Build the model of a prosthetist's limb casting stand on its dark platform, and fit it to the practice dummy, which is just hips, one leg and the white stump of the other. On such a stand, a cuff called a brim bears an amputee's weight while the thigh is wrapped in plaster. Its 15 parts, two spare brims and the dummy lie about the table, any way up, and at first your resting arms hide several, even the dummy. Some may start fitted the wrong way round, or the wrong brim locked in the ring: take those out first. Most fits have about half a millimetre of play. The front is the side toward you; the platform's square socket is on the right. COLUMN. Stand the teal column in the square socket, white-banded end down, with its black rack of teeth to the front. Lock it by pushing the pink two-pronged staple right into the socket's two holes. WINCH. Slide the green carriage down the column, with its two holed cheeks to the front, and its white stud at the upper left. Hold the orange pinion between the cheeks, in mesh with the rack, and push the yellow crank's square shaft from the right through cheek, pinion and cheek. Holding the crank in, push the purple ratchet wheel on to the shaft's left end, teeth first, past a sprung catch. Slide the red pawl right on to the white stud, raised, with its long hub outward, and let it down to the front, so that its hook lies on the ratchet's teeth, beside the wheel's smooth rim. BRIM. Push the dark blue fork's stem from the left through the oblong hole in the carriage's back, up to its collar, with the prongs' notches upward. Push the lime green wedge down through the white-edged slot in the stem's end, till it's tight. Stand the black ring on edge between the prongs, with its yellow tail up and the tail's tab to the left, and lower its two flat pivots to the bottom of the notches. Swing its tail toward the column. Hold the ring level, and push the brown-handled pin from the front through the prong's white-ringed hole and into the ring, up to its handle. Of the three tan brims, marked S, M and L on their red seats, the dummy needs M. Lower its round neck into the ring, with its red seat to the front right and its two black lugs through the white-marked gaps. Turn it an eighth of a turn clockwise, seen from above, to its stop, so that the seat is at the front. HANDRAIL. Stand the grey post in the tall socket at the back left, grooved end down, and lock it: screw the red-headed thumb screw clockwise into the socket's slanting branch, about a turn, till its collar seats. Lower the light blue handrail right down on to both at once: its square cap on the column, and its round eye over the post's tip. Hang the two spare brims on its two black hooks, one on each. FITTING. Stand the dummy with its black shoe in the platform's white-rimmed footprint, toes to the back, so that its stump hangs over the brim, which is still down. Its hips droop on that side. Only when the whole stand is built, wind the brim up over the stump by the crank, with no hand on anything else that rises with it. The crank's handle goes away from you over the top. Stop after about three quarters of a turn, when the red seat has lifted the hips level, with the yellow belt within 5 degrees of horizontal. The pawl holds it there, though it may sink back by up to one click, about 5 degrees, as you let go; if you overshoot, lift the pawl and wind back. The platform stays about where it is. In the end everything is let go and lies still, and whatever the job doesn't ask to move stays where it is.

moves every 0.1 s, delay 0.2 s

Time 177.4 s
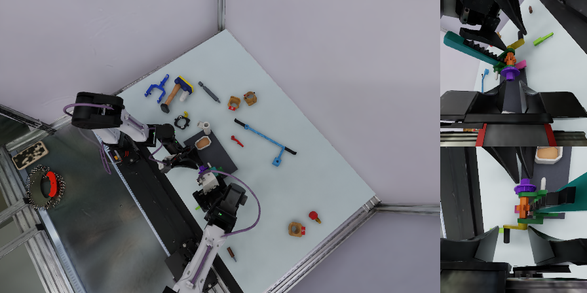C575 R491719266457572555583507555071 L479721293566520427437567462031

R532445482499533514500 L512499543495474526500
R531448485499540519500 L525496540494472528500
R527460483500543522500 L533492540495471528500
R525467481501544523500 L532492540496470528500
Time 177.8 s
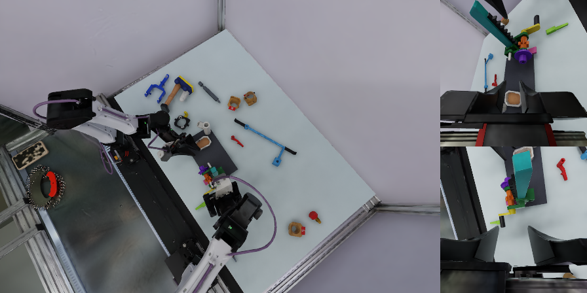C575 R503705263468569564593510536071 L480716306575526439438559449031

R528473478503545522500 L531490539497468529500
R532477478505545520500 L530490538497468530500
R533485480506541517500 L529494537498466531500
R532493482506537516500 L526499537498465532500
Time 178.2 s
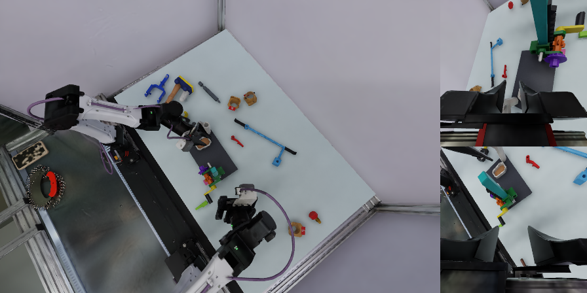C575 R512696257486564576596526495071 L493707316581539457442546432031

R527498487505530513500 L522504536497463533500
R526498491505525511500 L520506535497461533505
R521498494504519507500 L516515531495458532500
R518499495503515505500 L511523526493457531500
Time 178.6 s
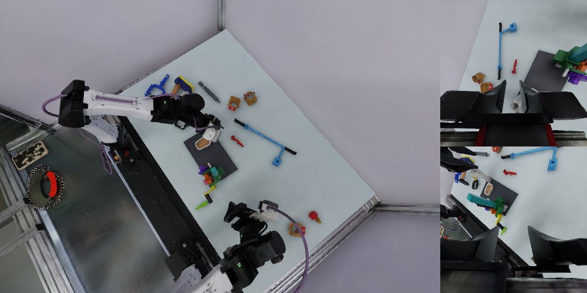C575 R522693253505560580585540465071 L506700324579558477454531417032

R512501495501510503500 L502537517490457528500
R508503495500508502500 L496544510488458525500
R506504494499506501500 L490550503487463520500
R506505494499505501500 L490550498488469515500
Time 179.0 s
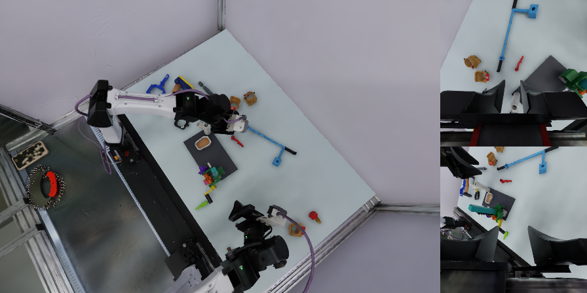C575 R525692253511557582579545458071 L513705328565576497479514403036

R506505494499505501500 L497543500492478508500
R506505494498505500500 L504537503497486504500
R505505494498504500500 L506533506500491503500
R503503496 L508530508502494502500
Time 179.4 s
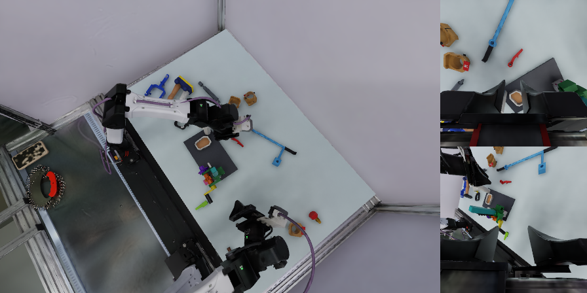C575 R526692253511557582577546457071 L511718326552585501501500400036

R502501497 L506522508503495501500
L505513508503496500500
L504506508504496499500
L503504508504496499500
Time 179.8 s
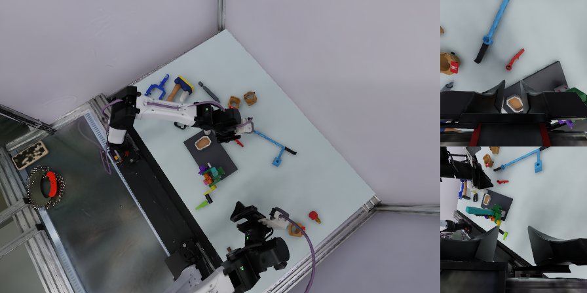C575 R527693252513558580576546454071 L512726326549587501505498400036

L503504508504497499500
L503504508504497499500
L502504507503497499500
L500505505502498500500
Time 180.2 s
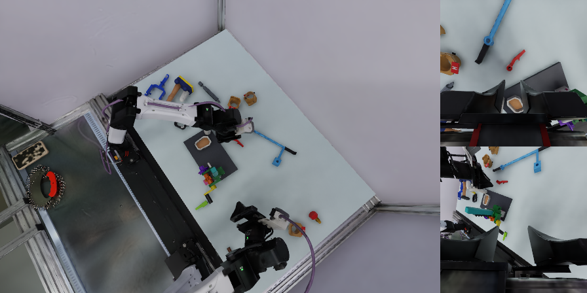C575 R527693251514558580576545454071 L513726326550587502505499400036

L499505503
L498505501
L498503500
L498501499
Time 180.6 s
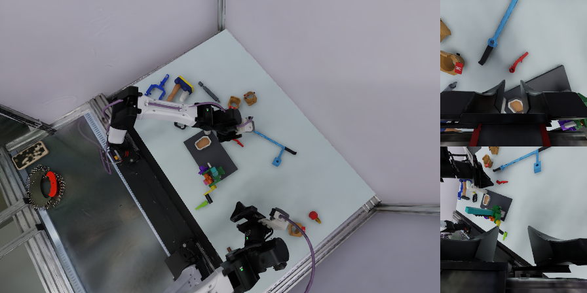C575 R527693251514558580576545454071 L514726328551586505507501400036

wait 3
L506507501500500502500
L512516501501500505500
L516521502501500505500
L516521503501500503500
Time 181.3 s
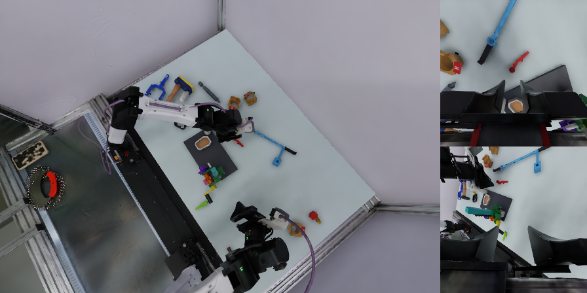C575 R527693251514558580576545454071 L514728328549587505507502400036

L510512503
L510503503
L512497502
L513495502501500497500
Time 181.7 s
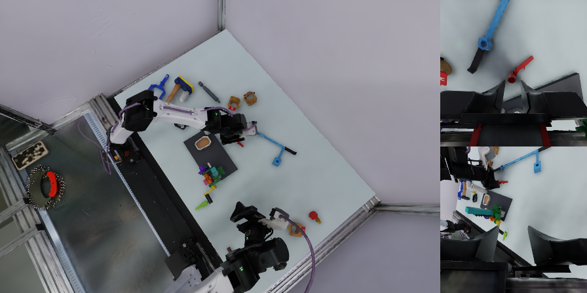C575 R527693251514558580576545454071 L516738328544590505508502400036

L512493502501500496500
L511493502501500497500
L509494502
L509494502
